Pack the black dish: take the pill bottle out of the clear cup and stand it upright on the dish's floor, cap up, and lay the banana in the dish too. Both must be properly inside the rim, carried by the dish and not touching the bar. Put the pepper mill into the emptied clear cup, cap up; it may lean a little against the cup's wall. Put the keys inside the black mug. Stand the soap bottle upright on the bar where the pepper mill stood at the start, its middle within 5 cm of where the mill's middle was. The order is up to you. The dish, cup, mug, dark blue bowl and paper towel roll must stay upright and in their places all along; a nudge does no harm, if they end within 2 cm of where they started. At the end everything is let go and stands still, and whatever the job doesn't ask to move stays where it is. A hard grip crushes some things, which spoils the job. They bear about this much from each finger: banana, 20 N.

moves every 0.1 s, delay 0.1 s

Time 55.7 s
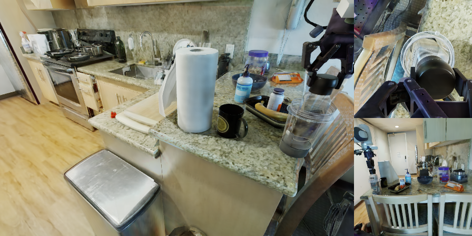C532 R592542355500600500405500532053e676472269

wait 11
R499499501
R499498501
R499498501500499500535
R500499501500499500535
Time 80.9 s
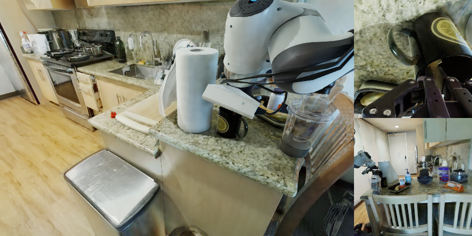C532 R551574381520587545422486561010e638472302

hold
hold
hold
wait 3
R499501500499500500514
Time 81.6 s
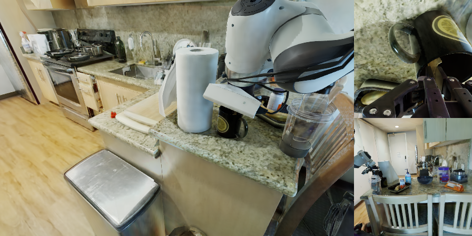C532 R551574381520587545422486561010e638471302

R499501500499500500509
R499501500499500500508
hold
hold
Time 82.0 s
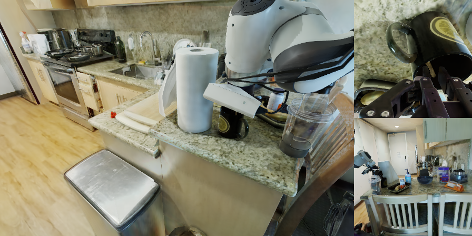C532 R551574381519587545422486561018e638471302

hold
hold
hold
hold
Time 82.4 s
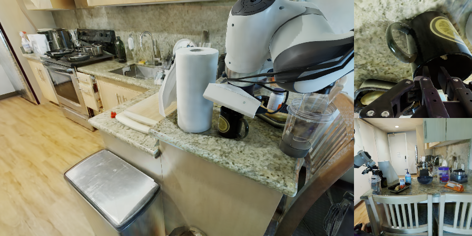C532 R551574381519587545422486561018e638471302

hold
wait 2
R498488497
R497475494
R506469499498500500500
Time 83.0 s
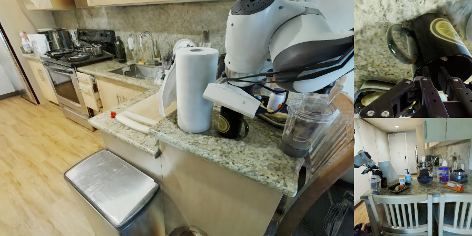C532 R551573381519588544422486561018e638471302

R517466503497500500500
R529469514495500501500
R537473522495501501500
R541476527495501501500
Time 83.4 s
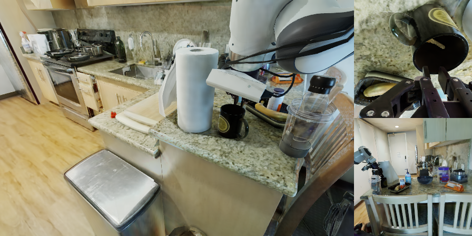C532 R554565383518590540422488562018e641470300

R533484520496501500500
R529486521496500500500
R526485523496500501500
R527483530496500501500
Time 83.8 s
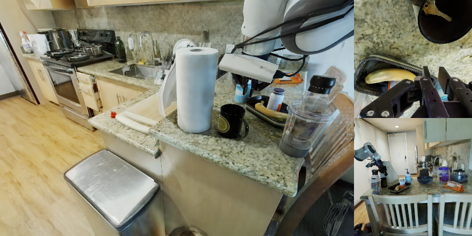C532 R563561391517592535423490563018e645469299

R522484526497501501500
R519483529497501501540
R516483532496500500540
R515482537495500500540
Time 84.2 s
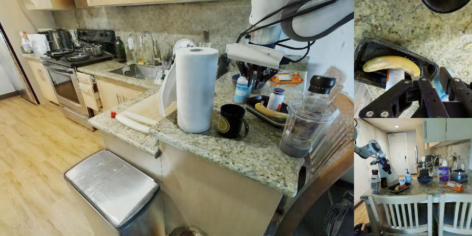C532 R569556400516594532423491564025e646469300

R511487532496501500540
R508488536495501500534
R507489538495501500525
R507487544494501500517
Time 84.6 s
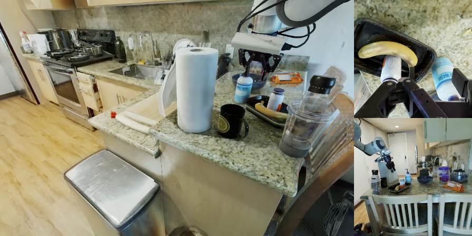C532 R573552409515595528424493564059e645470304

R505489537495501500508
R505489539495501500500
R505489541495501500500
R506487545494501501500
